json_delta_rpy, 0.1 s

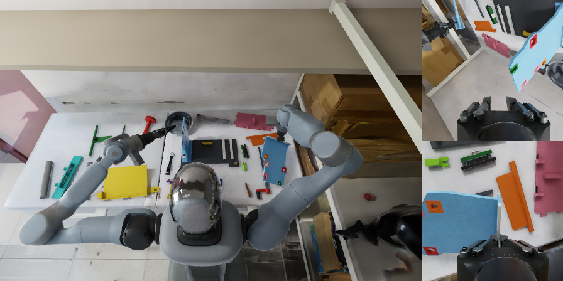R 526 -411 145, 21 -13 -97, 96 -18 23, 5. L 474 156 335, 69 -65 -33, 31 67 -68, 29. Camera -174 -43 1177, 56 1 -83, 1 -100 -1

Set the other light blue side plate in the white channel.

{"right": {"position": {"x": 2.6, "y": 10.2, "z": 8.7}, "rotation": {"roll": 3.5, "pitch": -1.9, "yaw": -0.2}, "grip": 0.00}, "left": {"position": {"x": -1.3, "y": -7.7, "z": 6.5}, "rotation": {"roll": 2.2, "pitch": -2.9, "yaw": -1.5}, "grip": 0.29}}
